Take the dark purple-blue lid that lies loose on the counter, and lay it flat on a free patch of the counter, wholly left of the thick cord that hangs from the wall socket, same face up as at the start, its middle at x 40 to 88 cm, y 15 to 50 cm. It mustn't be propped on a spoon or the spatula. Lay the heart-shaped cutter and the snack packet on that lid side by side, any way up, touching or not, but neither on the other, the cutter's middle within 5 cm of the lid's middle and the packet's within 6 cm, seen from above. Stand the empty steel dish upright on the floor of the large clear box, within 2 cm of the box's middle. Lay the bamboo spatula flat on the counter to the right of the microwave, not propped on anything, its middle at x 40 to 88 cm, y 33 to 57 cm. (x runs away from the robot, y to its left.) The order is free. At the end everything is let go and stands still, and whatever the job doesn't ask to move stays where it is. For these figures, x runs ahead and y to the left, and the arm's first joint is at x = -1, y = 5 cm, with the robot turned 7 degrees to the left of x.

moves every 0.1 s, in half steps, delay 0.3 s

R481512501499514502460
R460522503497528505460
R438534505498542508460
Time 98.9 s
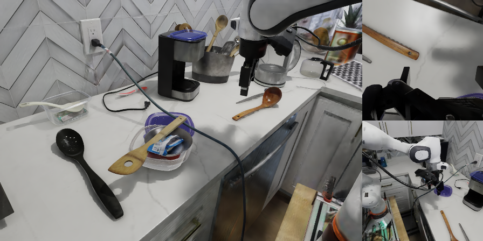C532 R563580427512598513459517410086e626493324

R422538510497550510463
R414540513497556510472
R412540516497558510481
R411540518497558510490
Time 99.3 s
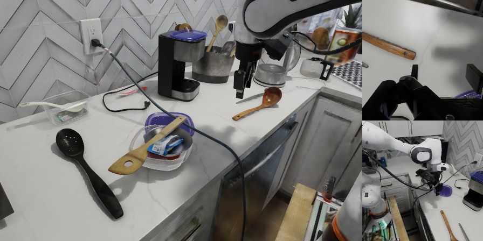C532 R559583427511599511448515416061e624492326

R413540519497558510500
R413538519497558510500
R414538517497558510500
R414538517497558510500
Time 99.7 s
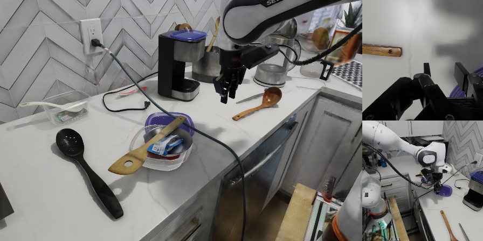C532 R548590427509599506426511433037e615491333

R416536517497556510500
R435526515496542507500
R443522513497536505500
R449516511499534506500
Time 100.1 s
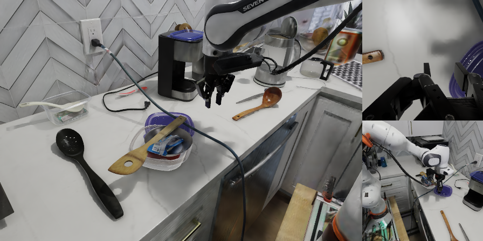C532 R537596428506600503410507456037e607492339

R451514510499532506500
R455512508499528506500
R460510506499522506500
R465508506499520506500
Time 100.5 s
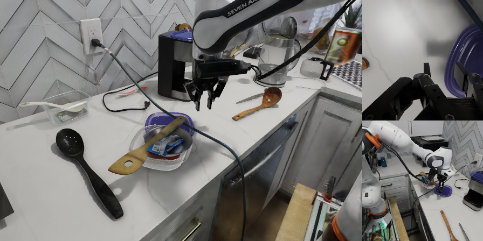C532 R530600430504600501404504472037e602493344

R468508505499518506500
R469506506500518504500
R469506506500518504500
R472504506498514504500
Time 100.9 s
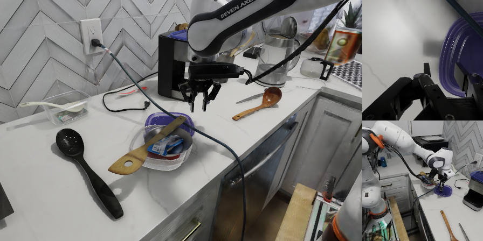C532 R526602430502600500402502482037e599493346

R476502503498510504500
R480500503498508504500
R485498503498506504500
R485498503501506503500
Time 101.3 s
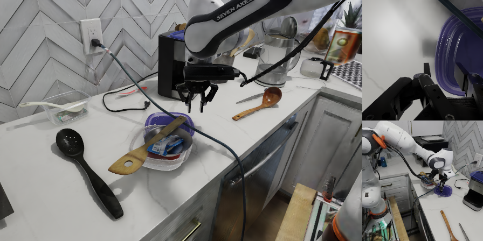C532 R523603430501600500401501488037e598494347

R487496502
R489498503
R493500501
hold
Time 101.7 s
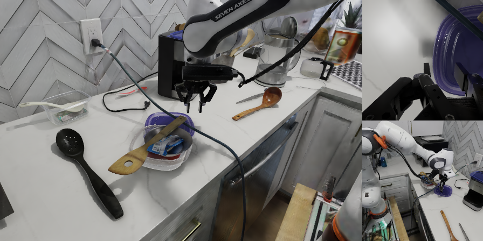C532 R523603431501600500401501489037e597494348

hold
hold
hold
hold
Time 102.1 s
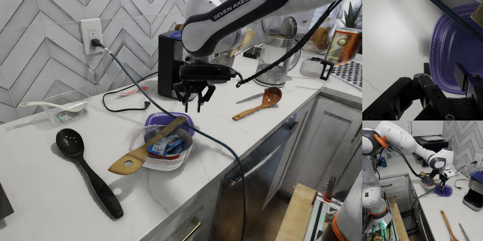C532 R521603431500600500400500491037e597494348

R502516501
R503536504500502500500
R504550502
R504556500
R506550497
R506534497
R507524495500502500500
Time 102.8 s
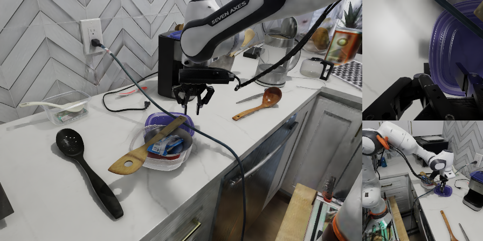C532 R521607432500600500400500492037e595495350

R507520495
R508520493
R508522493
R508522493
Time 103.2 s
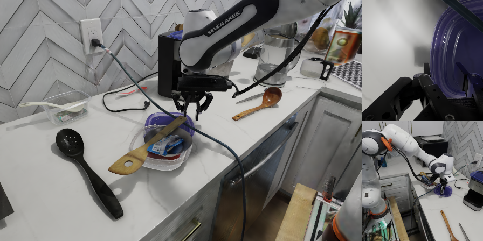C532 R521613432501600500400501492037e593496352

R508524493
R507518495
R507512495
R508506493
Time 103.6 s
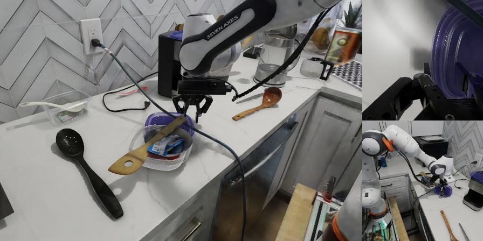C532 R521616432500600500400500493037e592496353

R508504493
R506502492
R506502492
R506500494
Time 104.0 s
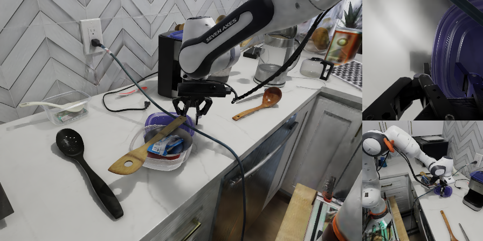C532 R521617432501600500400501493037e592497353

R505498496
R505496496
R505498496
R504498497
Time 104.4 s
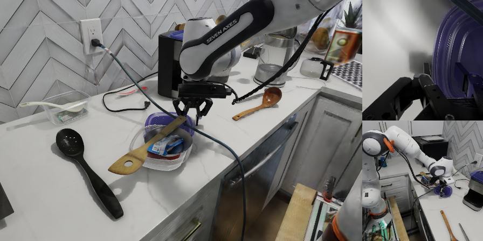C532 R521618432500600500400500493037e592497353

hold
hold
hold
hold
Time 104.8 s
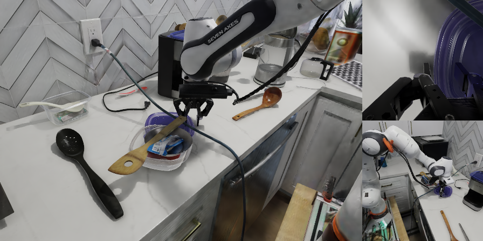C532 R522618431500600500400500493037e592496353

R499498502500502500462
R499498502500502500462
R499498502500502500465
R499498502500500500474
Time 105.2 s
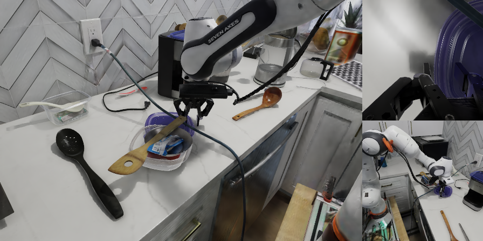C532 R522618431500600500400500493035e593496353

R497500501500500500478
R497500501500500500478
R497500501500500500478
hold
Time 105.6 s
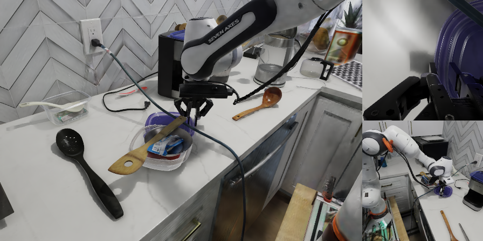C532 R522617431500600500400500493022e593496353

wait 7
R509490516
R522482532
R544472541498514499490
R563468543498526499490
R572466534496532498490
R570466522496532498490
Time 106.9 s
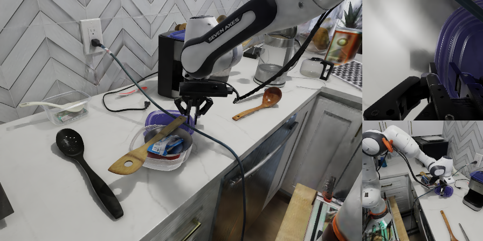C532 R522616434500600501400500494021e593496353

R561470510496530498490
R543480500496520498490
R539486496496518498490
R536490492496516498490
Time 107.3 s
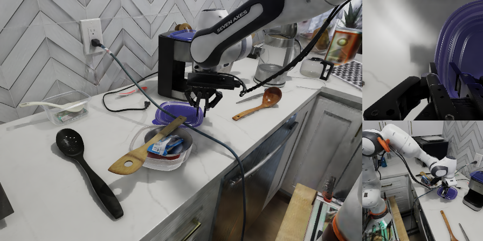C532 R531612440499600501400499509021e596496352

R538492493496516498490
R538492493496514498490
R536492492496512498490
R536492492496512498490
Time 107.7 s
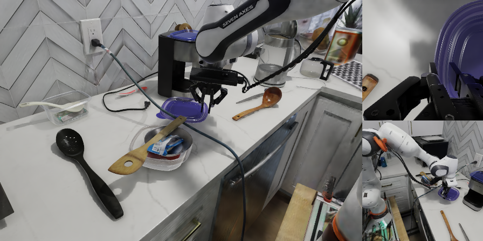C532 R535609442499600501402499520021e598495351

R533492493496512498490
R532494492496510498490
R526496489496506498490
R522498489
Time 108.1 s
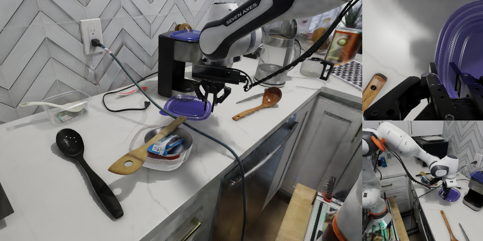C532 R538608443499600501403499525021e599494351

R518500487
R518500487
R518500487
R518500487
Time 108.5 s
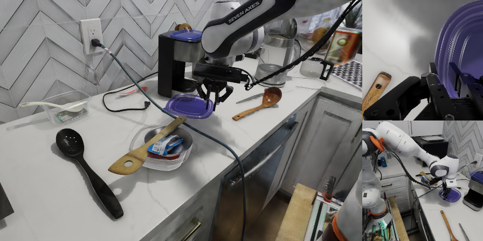C532 R539607443499600501404499527021e600494350

R515500490
R508500493
R505500496
hold
hold
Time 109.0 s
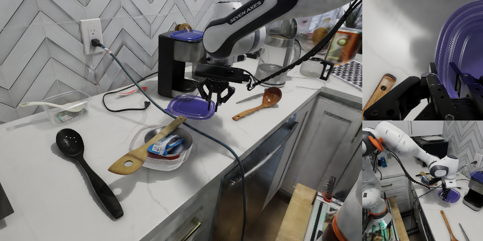C532 R541607442500600499404500528021e600494350

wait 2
R496476500500504500490
R494452499500508500490
R486410497502516501490
R480376496503522499490
R471374487503524499490
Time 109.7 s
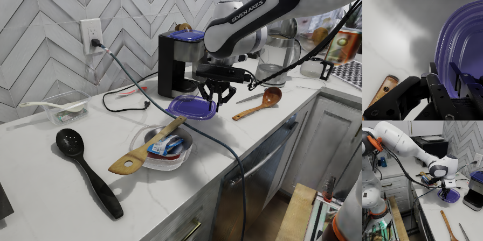C532 R542606441500600499404500529021e601494349

R463386480503524499490
R453416468502518496490
R445440459502510496490
R436466450502506496490
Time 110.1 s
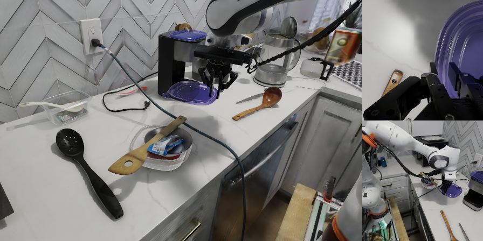C532 R540591439499600499408499539021e605492344

R431482443
R432490441
R431494438
R431496438
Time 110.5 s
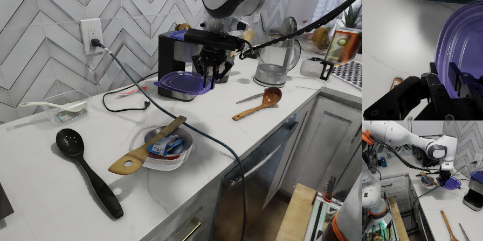C532 R532581432498600499410499544021e607492340

R434498437
R432498436
R430498435
R429498437
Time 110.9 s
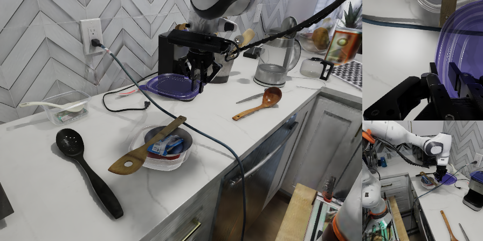C532 R522580422499600499411499545021e606492339

R424502443
R416504449
R411508455
R402516466
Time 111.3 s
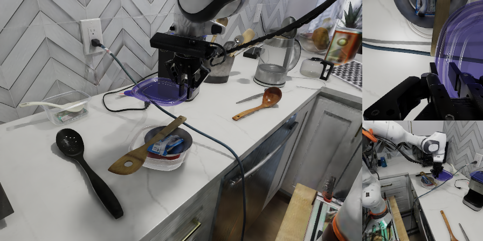C532 R512580411500600500410500545021e605492338

R395524476
R390532493
R384538509
R383542528
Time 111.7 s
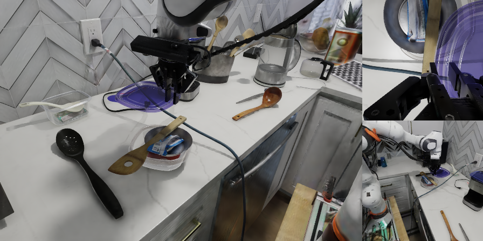C532 R503581403500600500411500545021e601492338

R384546543
R388548549
R389550554
R391552555
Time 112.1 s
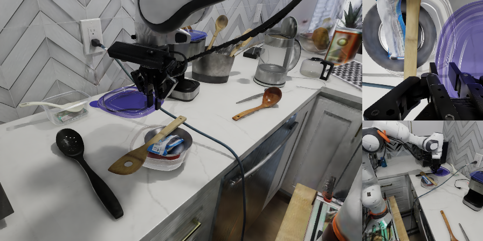C532 R489586402500600499411500545021e591495345

R397560552
R402570547
R420584539
R434588530
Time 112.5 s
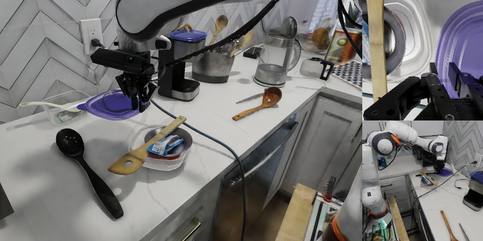C532 R478591407500600499411501545021e582500351

R451570524
R464562517
R472552514
R476544512
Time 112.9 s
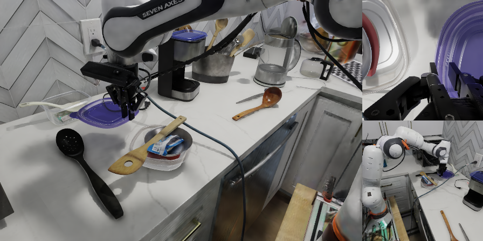C532 R470602411500600498411501545021e573506357

R479542509
R482540508
R485538508
R486532506
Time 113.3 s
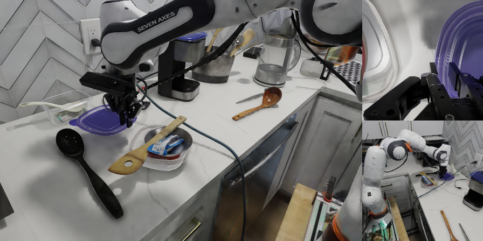C532 R468609412500600498411501545021e570509359

R487530507
R487530507
R488532505
R490534506
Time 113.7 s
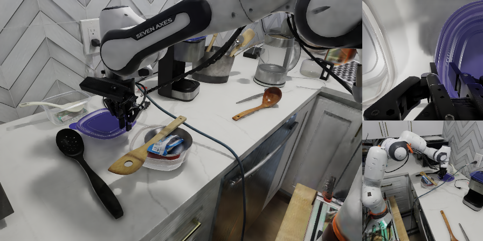C532 R468612412500600498411501545021e569510360

R490530506
R490524506
R490518506
R490516506
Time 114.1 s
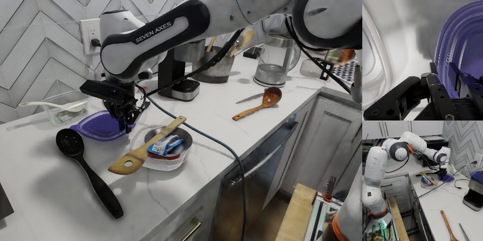C532 R468615412500600498411501545021e568510360

R491514504
R494510503
R496506503
hold
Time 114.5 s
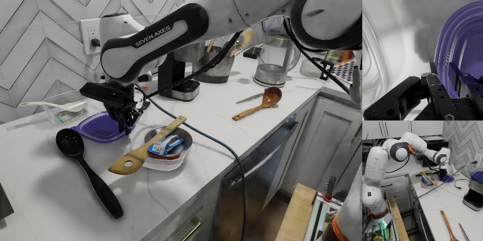C532 R467616412500600499411500545021e567511361

hold
hold
hold
hold
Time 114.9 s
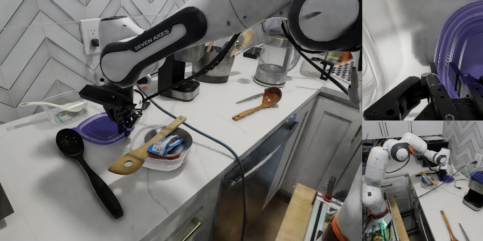C532 R466618413500600500411500545021e567511361

hold
R500496500500500500514
R500496500500500500513
R500496500500500500513
R500496500498500499507
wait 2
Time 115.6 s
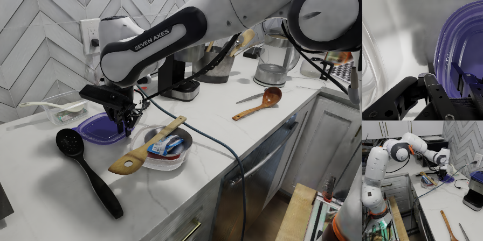C532 R466617413500600500411500545031e567511361

hold
hold
hold
hold
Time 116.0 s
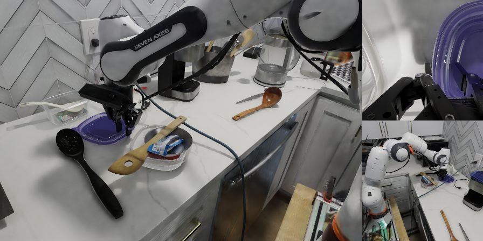C532 R466617413499600500411499545034e567511361

hold
hold
hold
hold
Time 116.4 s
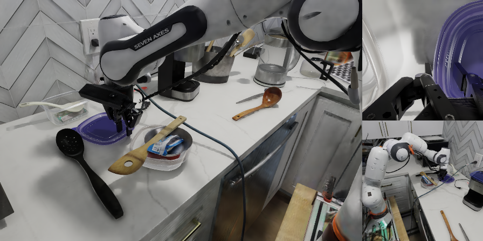C532 R466617413500600500411500545034e567511361

R497478501
R497454501
R501428498
R507410495
R525404484
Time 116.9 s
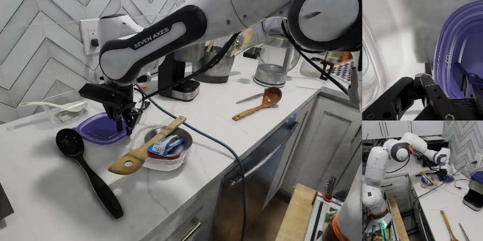C532 R466616413501600500411501545034e567511361

R538406475
R557420465499502502507
R573434457499502502507
R590452451499504502506
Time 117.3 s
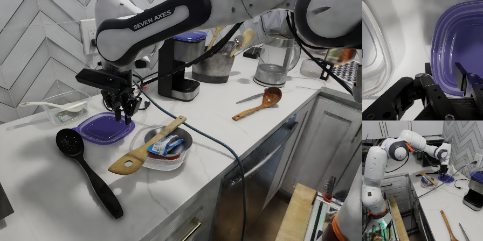C532 R467604413501600500411501546034e569509359

R602462445500506500500
R607470444500506500500
R608472442501508503500
R603476444501508503500
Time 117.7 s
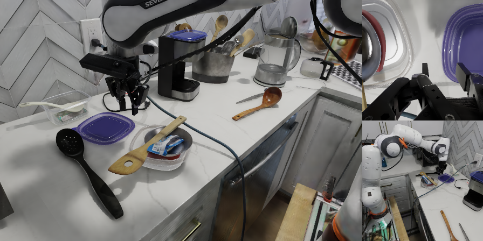C532 R473594409501600500412501547041e577503354

R593478450501508503500
R579482458503508504500
R557490469502506505500
R548494474502506505500
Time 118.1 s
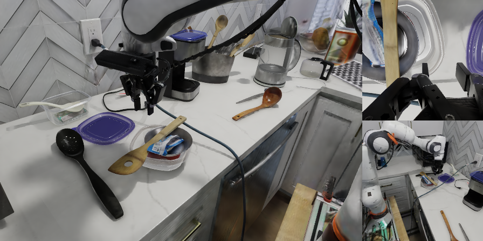C532 R486590402502600499413502548041e587497347

R541498479500504504500
R537498481502504505500
R534498484502504505500
R531498485502504505500
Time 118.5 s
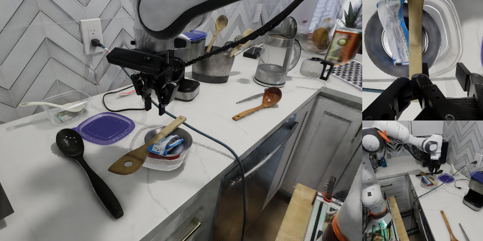C532 R493587398502600499413502550041e594494342

R528498486502504505500
R528498486502504505500
R526498485502504505500
R522498489502504505500
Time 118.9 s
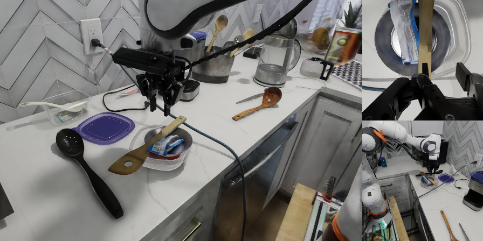C532 R497586396502600499414502551041e598493340

R516500491502504505500
R513502493503504504500
R510504494
R509504496
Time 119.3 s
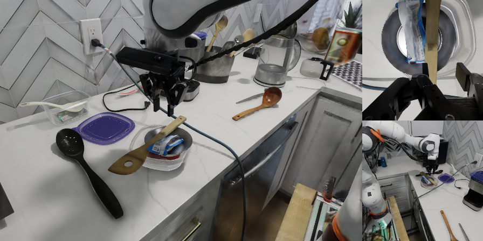C532 R499585395502600499414502551041e600493339

R509504496
R506502497
R506502497
hold
